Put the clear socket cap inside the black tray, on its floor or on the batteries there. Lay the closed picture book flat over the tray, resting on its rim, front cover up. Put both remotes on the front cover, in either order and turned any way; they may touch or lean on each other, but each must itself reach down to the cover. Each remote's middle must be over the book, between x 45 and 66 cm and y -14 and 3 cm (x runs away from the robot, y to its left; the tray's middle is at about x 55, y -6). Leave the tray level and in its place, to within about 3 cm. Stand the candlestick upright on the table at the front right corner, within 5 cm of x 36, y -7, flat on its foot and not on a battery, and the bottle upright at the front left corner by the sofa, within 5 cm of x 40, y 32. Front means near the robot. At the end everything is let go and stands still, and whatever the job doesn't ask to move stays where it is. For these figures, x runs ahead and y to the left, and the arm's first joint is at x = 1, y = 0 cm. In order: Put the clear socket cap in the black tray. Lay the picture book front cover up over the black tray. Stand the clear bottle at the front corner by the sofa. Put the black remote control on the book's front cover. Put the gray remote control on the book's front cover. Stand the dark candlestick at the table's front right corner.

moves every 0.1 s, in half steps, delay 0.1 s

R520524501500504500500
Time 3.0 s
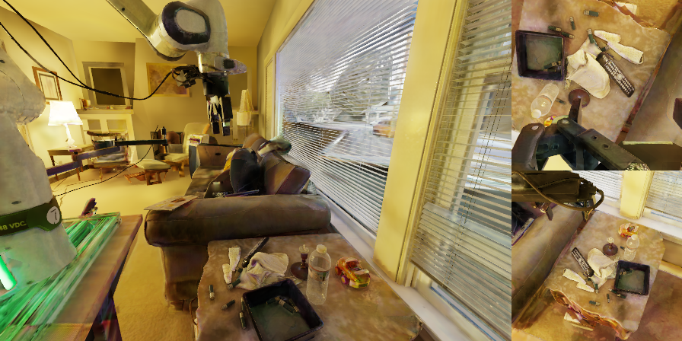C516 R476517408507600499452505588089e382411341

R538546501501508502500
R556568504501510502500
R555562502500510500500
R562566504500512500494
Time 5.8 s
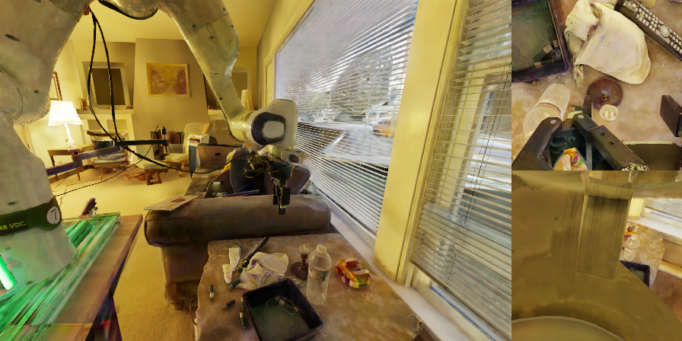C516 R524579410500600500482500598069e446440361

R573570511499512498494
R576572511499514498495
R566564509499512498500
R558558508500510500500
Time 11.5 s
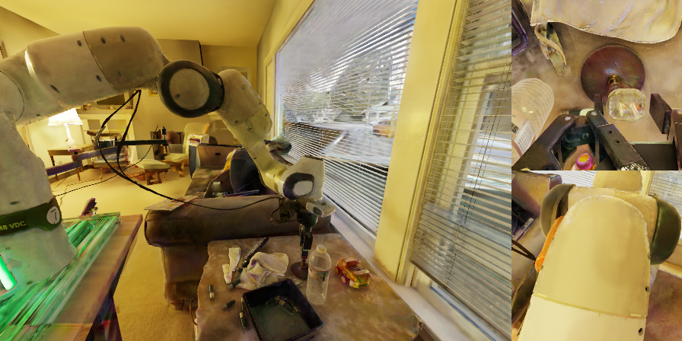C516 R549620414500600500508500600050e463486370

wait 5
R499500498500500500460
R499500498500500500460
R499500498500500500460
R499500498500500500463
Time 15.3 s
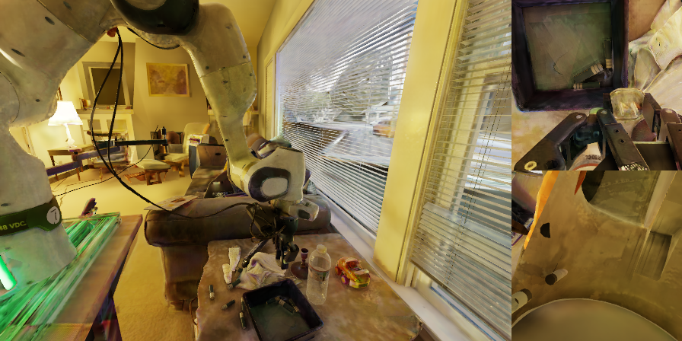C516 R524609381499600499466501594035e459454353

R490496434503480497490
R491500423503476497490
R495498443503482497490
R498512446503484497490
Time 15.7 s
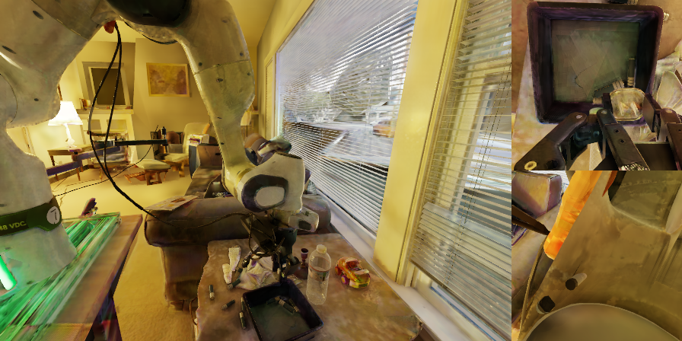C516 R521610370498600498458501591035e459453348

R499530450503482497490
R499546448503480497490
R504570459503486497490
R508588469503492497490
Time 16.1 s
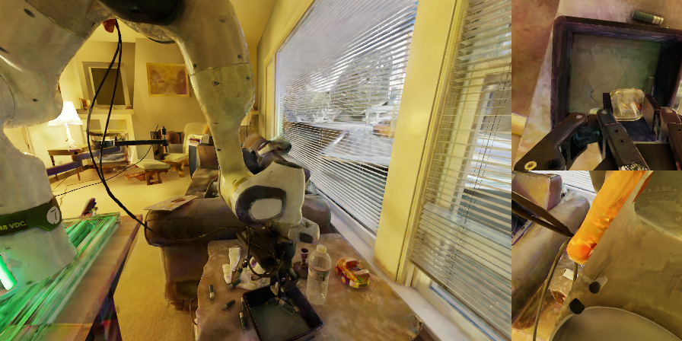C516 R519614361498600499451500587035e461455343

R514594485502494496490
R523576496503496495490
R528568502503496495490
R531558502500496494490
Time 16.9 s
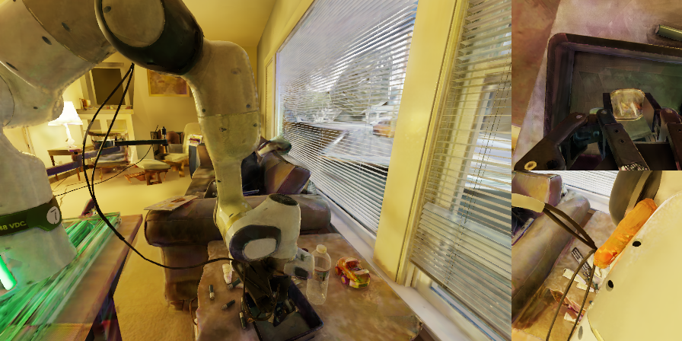C516 R517633358498600500449499586035e467469342

R528530502
R525528502
R525526502
R525526502
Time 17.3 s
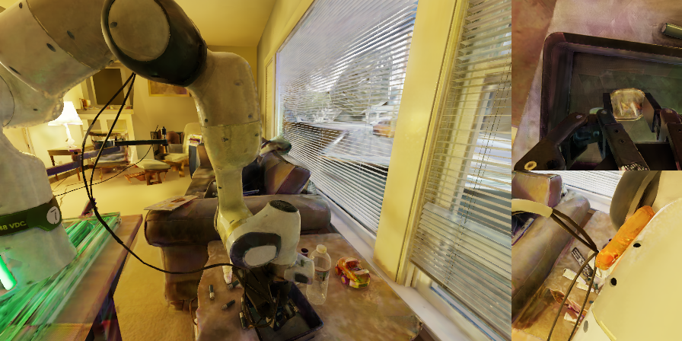C516 R517636358498600500449499586035e468473342

R525520502
R525514502
R524510503
R524506503
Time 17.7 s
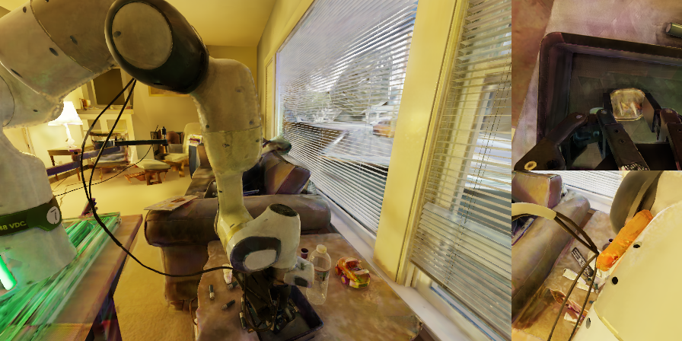C516 R517638358498600500449499586035e468475342

R520506501
R513504502
R506504500
hold
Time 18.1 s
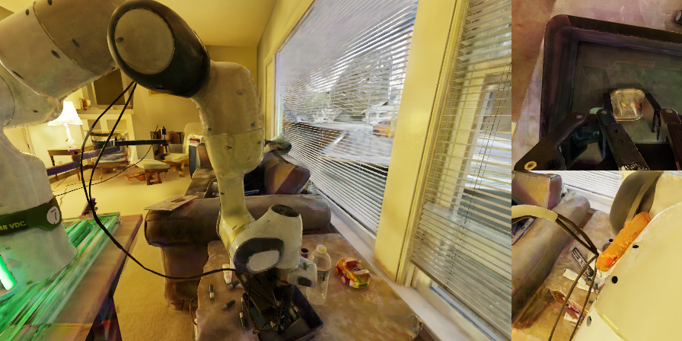C516 R520639358500600500448500585035e468476342

hold
hold
hold
hold
R499498498500500500515
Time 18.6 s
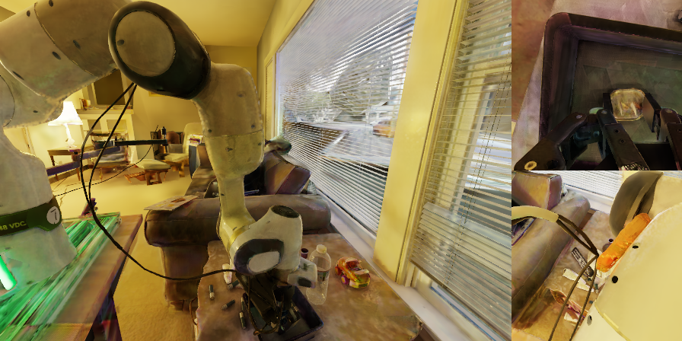C516 R520640358500600500448500585035e468477342

R499498498500500500515
R499498498500500500515
R498498501500500500509
hold
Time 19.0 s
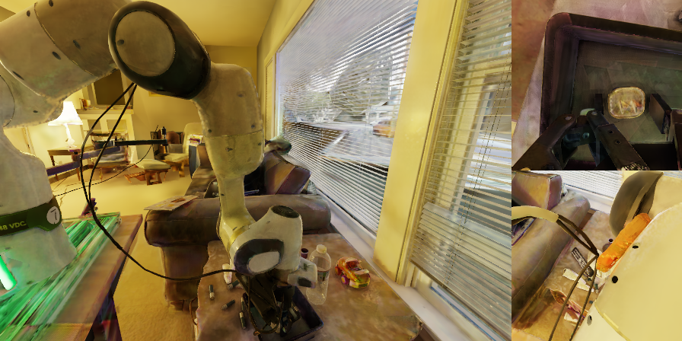C516 R520640358500600500448500585050e468477342

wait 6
R499452498
R499404498
R491362505
R481334509
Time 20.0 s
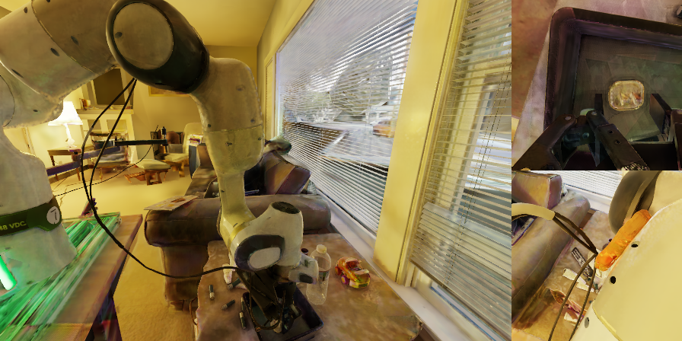C516 R522635358502600500448501585050e467473342

R451332529504500510500
R426340546509500516500
R411374556513500521500
R407404558516500521500
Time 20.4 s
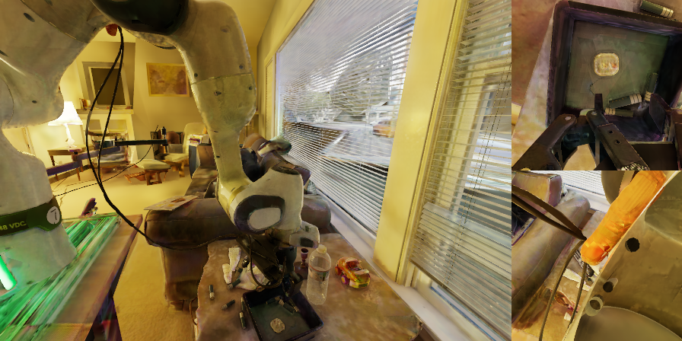C516 R520614364501600503447498584050e461455341

R408428556517498522500
R429454538513498518500
R434460539512496516500
R433460545513496515500
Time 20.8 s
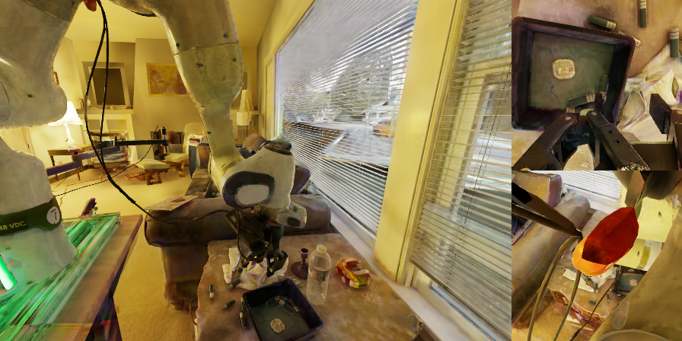C516 R510604373494599510446488584050e456446337

R428456558516496518500
R443460544513498515500
R443458544512498514500
R440456547513496515500
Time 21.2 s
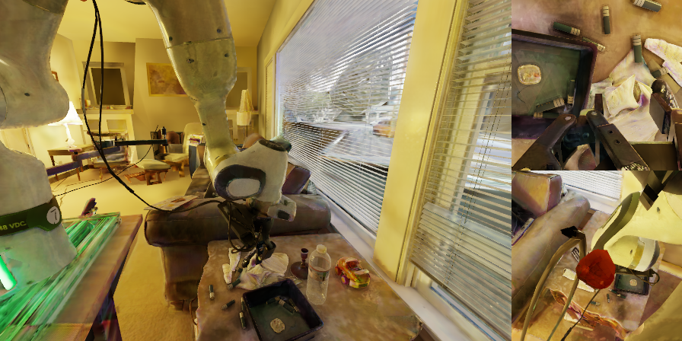C516 R502601382489598517446480582050e454444335

R431454555514496517500
R445460540510496515500
R443460542512496514495
R440460544513496515495
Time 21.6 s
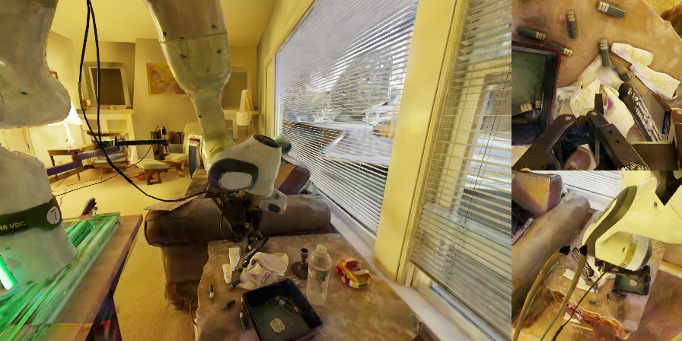C516 R494597390484596523446472579049e452442333

R431456555514496517500
R445462540512496514500
R443464542512496514500
R439466546513496515500
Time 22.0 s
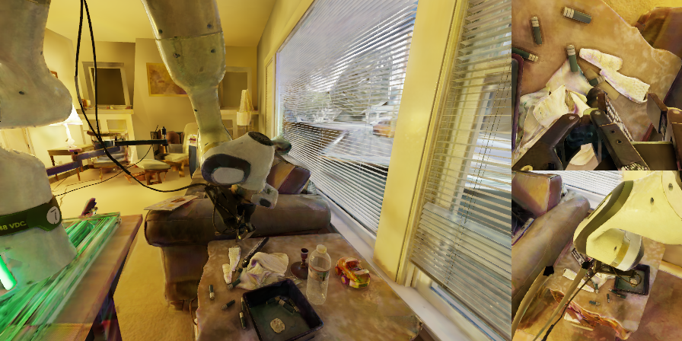C516 R486594398478593528446464576045e451441331

R431464555516496515500
R446470542512496514500
R443474544513496512500
R440478550515496514500
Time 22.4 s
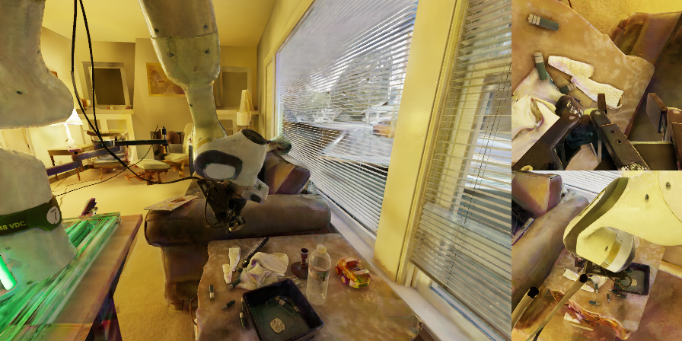C516 R477591405473591533447458573045e451440330

R429478559519496515500
R446482547517498514500
R446484550517498514500
R444486554519498513500
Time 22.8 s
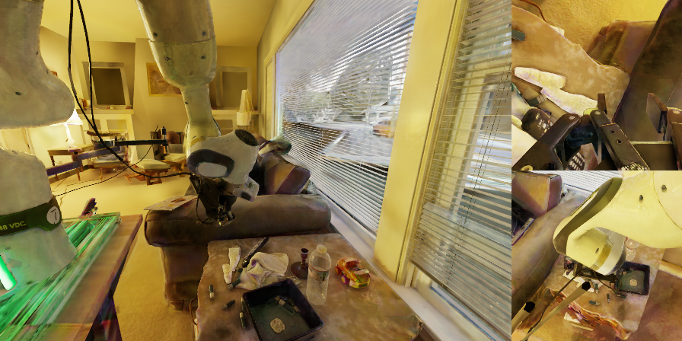C516 R468589412467587537447451569045e451441329

R435488565520498514500
R451488553518500511500
R450492555518500511500
R447494557521500511500
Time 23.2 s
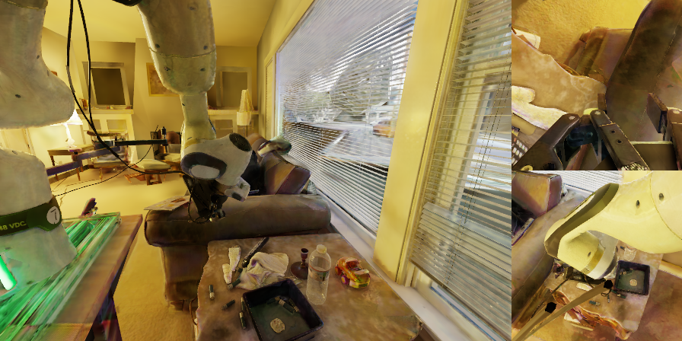C516 R458588419461582541449444565045e454445328

R438494565522500513500
R452494555519502510500
R450496555519502510495
R447498557521502511495
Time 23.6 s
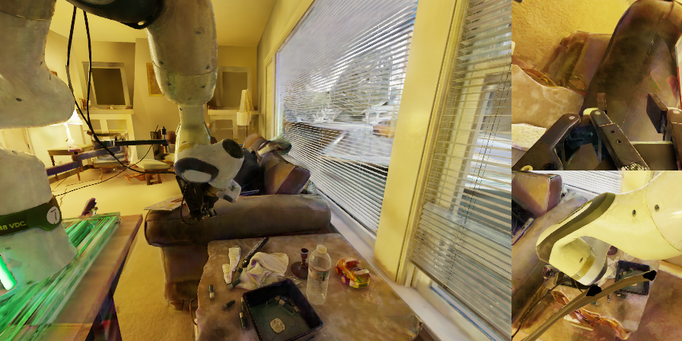C516 R449589426456578546451437560044e457450327

R435500565522500513500
R450498555518502511500
R449502558518502511500
R446504560519500510500
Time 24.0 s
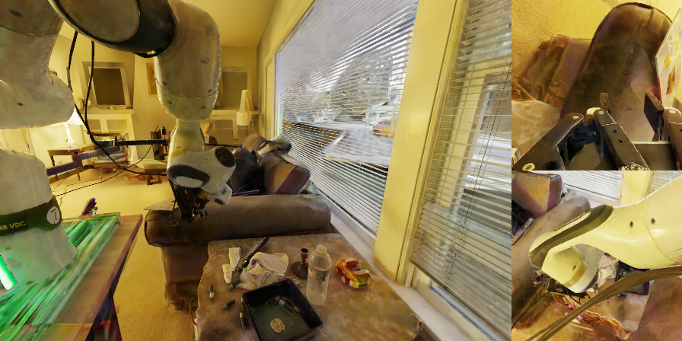C516 R439590432452572550454430555040e461457326

R441504563519500510500
R451504556516502510500
R457504551515502508500
R466504546515502508500
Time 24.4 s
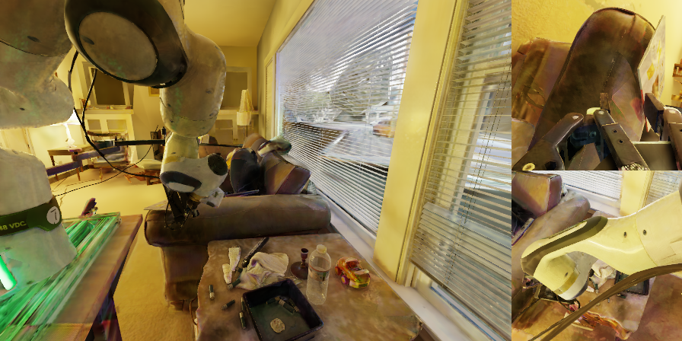C516 R429591438448566554456425549040e465466327

R473504539514502507500
R479504537511502506500
R486504533510502505500
R491504529508502503500
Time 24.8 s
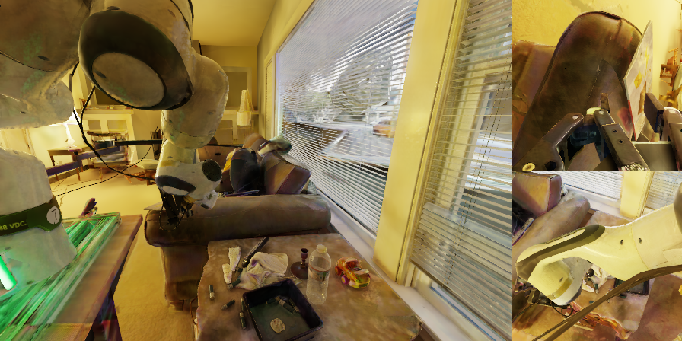C516 R423592442445561557459421546040e467472327

R497506527507502502500
R498506525507502502500
R501506526507502502500
R500506527507502502500
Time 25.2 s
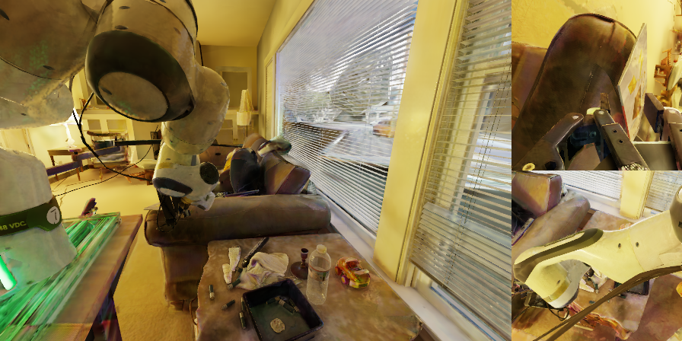C516 R420592444444559558460419544040e468476327

R504504523
R509504519
R513504515
R515502514
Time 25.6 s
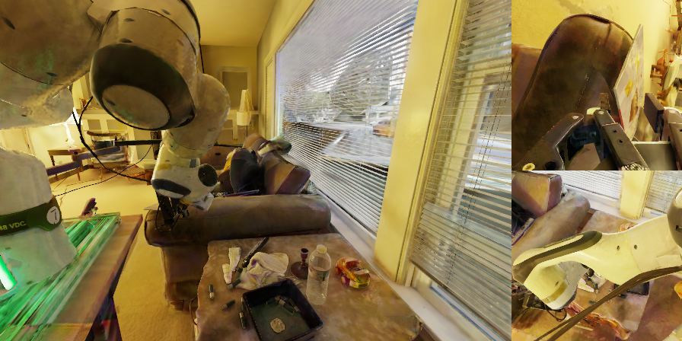C516 R418592445443557559461418542040e468478328

R516502512
R513502512
R508500509
R502498506
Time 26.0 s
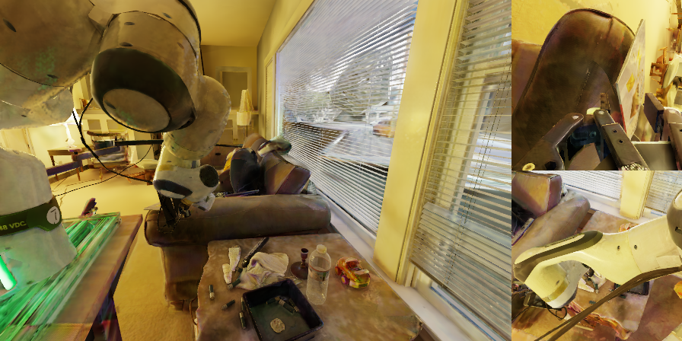C516 R420593446444557560461418542040e468479328

R500498503
R498496501
R498496501
R500496500
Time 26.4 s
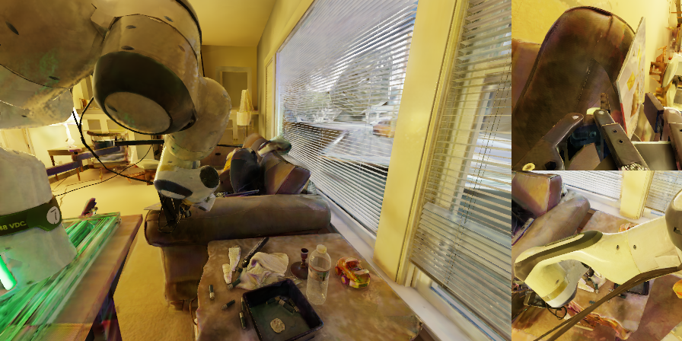C516 R420593447444557560461418542040e468480328

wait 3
R496508501511500512500
R493516504520502523500
R490526506530502535500
R488532508540504542500
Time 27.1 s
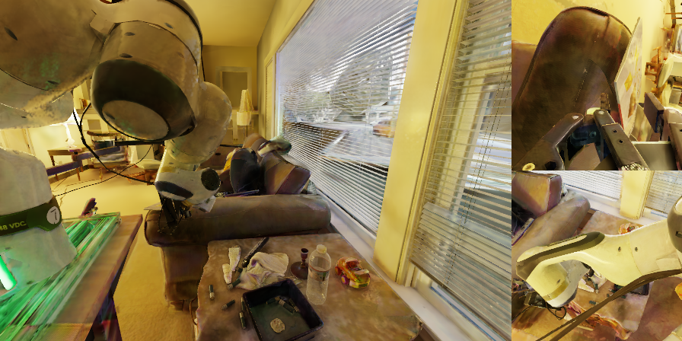C516 R419594447442553561464415539040e468484325

R489532512545506546500
R487532519546508547500
R486526523545508546500e459664453
R484524527545506543500e459644480
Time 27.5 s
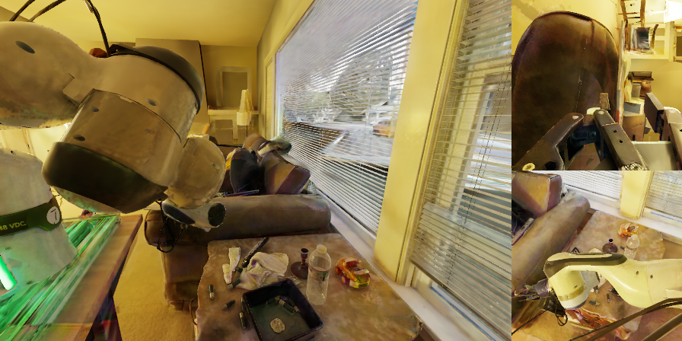C516 R418598447435529570483404524040e466504315

R481518530532504530500
R481514530521502518500
R480506528511500509500
R476502524507496505500e513500545
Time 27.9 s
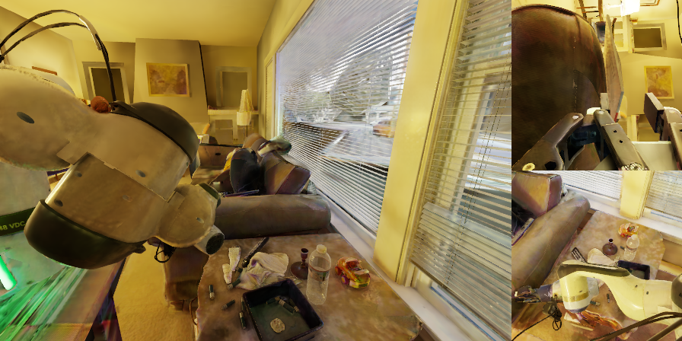C516 R416602451435509575497401510040e462519314

R474500522504496505500e521484551
R473500521504494502500
R475500517502492499500
R479498513502494499500e520472547
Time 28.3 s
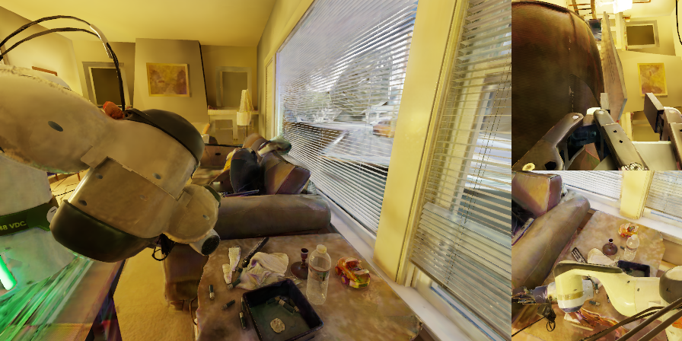C516 R412602456435506576500400508040e463520319

R484498509e520468544
R486500505
R484500503499494498500
R487498503499494498500e517466541
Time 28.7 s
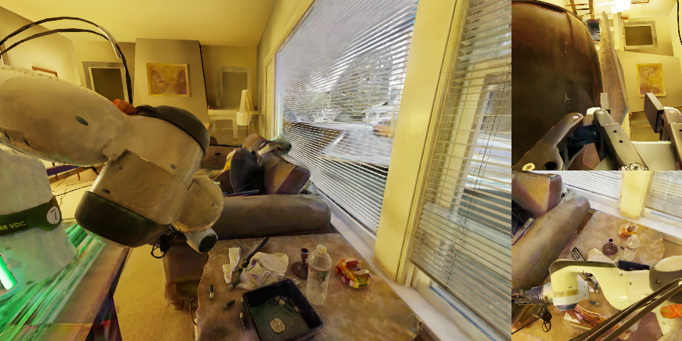C516 R409602459435505576500400507040e464519325

R489498502e517464541
R493498498499494498489
R495498494499492498489
R498496489499494498492
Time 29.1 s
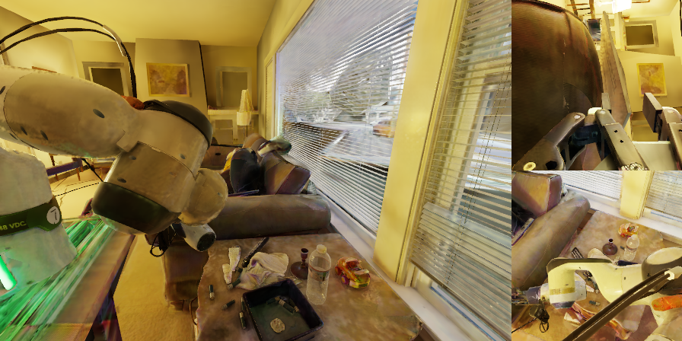C516 R408602461435506576500400508033e466517329

R499494487
R499494487
R498494489
R495494488
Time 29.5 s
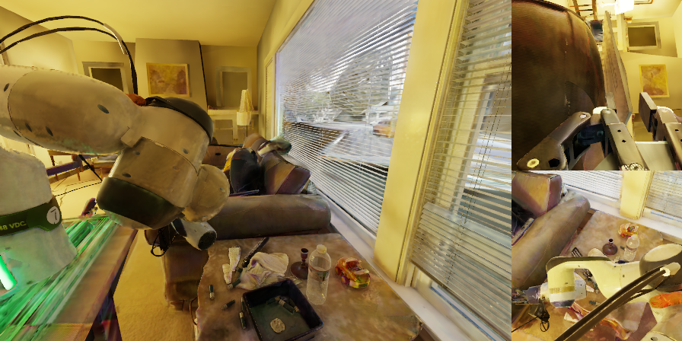C516 R408603461435507576499400508029e466516330

R494494490
R494496490
R493498492
R496500495500498500494
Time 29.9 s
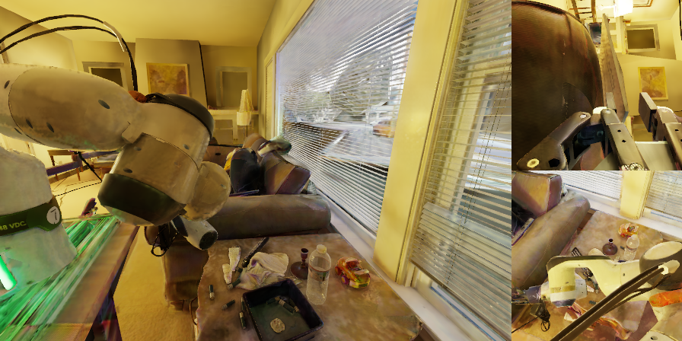C516 R408602460434506575499400508029e467514330

R497500497500498500494
R500500500500500500495
hold
hold
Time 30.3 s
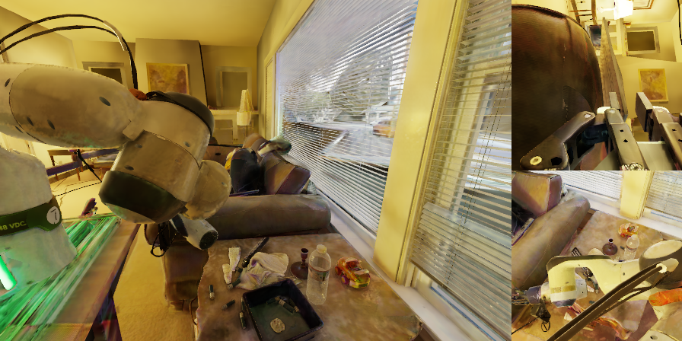C516 R408602459433506574499400508023e467514330

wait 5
R500500500500500500477
R500500500500500500477
R500500500500500500480
R500500500500500500490
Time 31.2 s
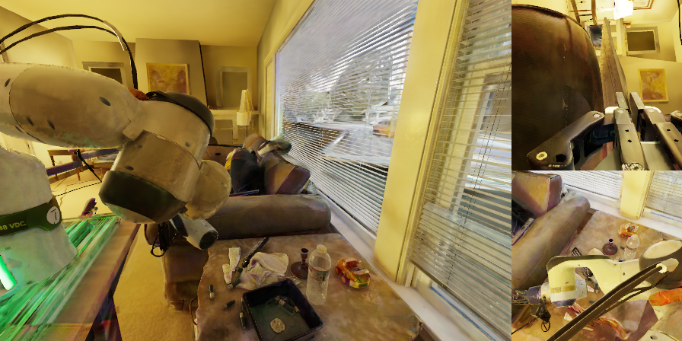C516 R408602459433506574499400508008e467514330

R501500502500500500495
R501500502500500500495
R501500502500500500495
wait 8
R511458488508500501495
R522414473517500501495
R540410452517506501495
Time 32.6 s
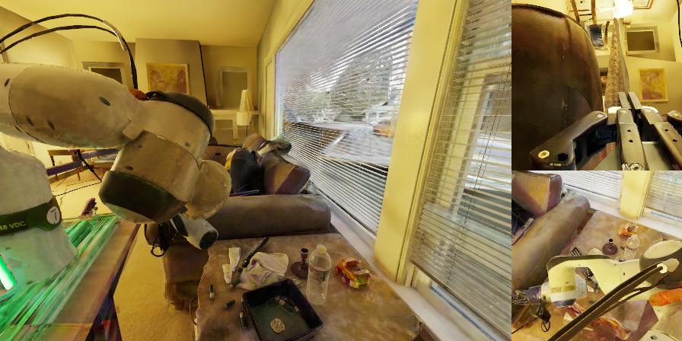C516 R408600459433505574500400507005e467513329

R553422430513510499495e502422424
R558442415508514501495e498418422
R537462430506510500495
R536476432503510500495
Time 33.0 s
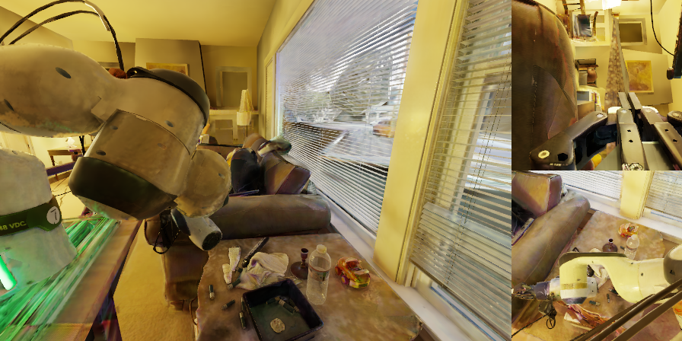C516 R417591452438501578501400501005e467506320

R537484430502512499495
R546488425503514500495
R537488439503512500495e491456460
R543488436504514502495e489456460
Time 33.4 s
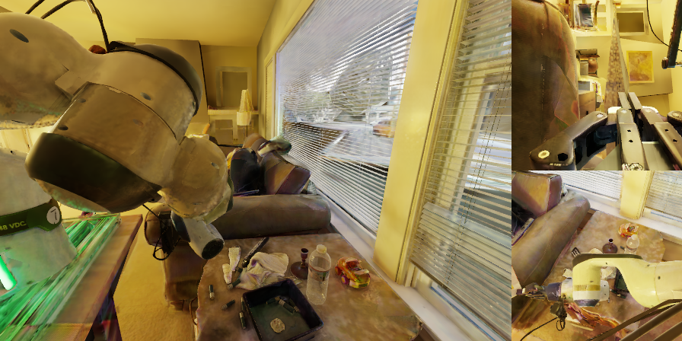C516 R424590443442502582500400502005e466500313

R546488434503514500495
R550490427503514500495
R539488442503512500495
R544486438503514500495
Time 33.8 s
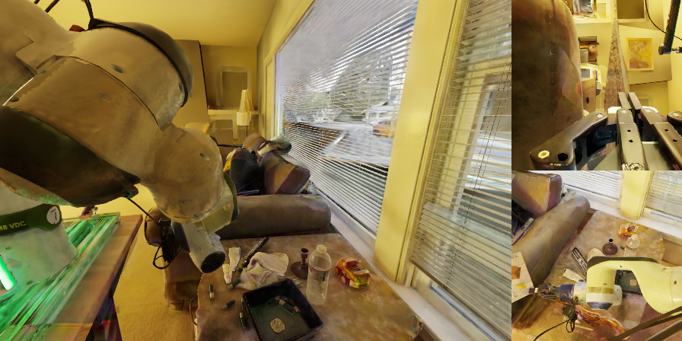C516 R432591434448502585501400502005e464496306

R544488435503516500495
R552488428503516500495
R539488442504514502495
R542488439506514500495
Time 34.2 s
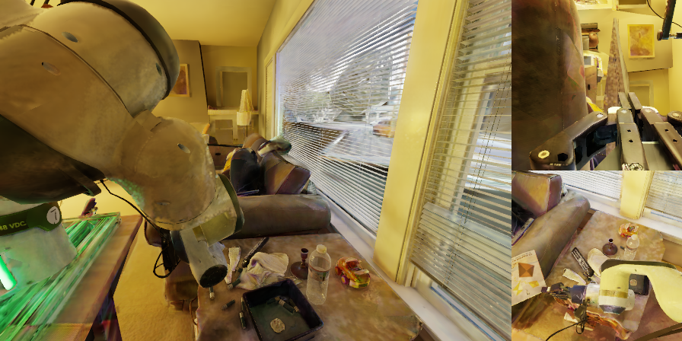C516 R440591425454502589501400503005e461492300

R544490438504514499495
R551492431504516499495
R542492445504514499495
R545492439504514499495
